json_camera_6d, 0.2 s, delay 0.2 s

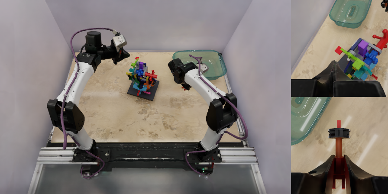R 261 -75 946, 63 -3 77, 53 75 -40, 20. L -92 -219 848, 84 -24 48, 41 87 -27, 0. Camera 954, 0 -48 -87
{"right": {"position": [0.261, -0.075, 0.946], "rotation": [0.567, -0.659, -0.494, 0.525, 0.752, -0.399], "gripper": 0.020}, "left": {"position": [-0.092, -0.219, 0.848], "rotation": [0.353, -0.422, -0.835, 0.405, 0.873, -0.270], "gripper": 0.000}}

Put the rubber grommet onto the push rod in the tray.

{"right": {"position": [0.322, -0.099, 0.955], "rotation": [0.625, -0.589, -0.513, 0.426, 0.807, -0.408], "gripper": 0.000}, "left": {"position": [-0.092, -0.219, 0.848], "rotation": [0.353, -0.421, -0.835, 0.405, 0.874, -0.269], "gripper": 0.000}}
